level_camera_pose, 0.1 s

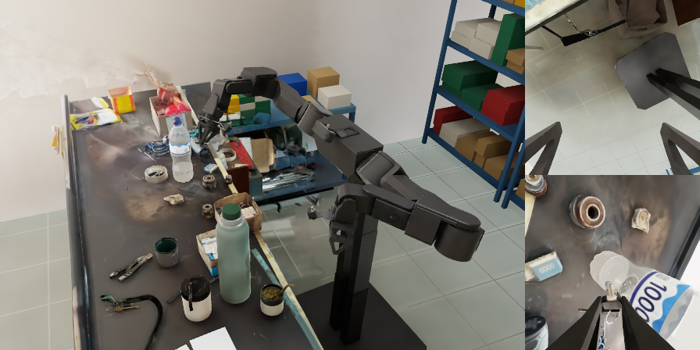R -235 998 1699, -39 81 -43, -56 -59 -59, 19. L 225 1030 1151, -13 99 1, 10 0 100, 99. Base. Camera 1156, 0 56 83, 100 0 0
R441750675461581457444441441019 L556758538487599501510500600099 B500500500

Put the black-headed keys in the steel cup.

R441749667459581458439441447007
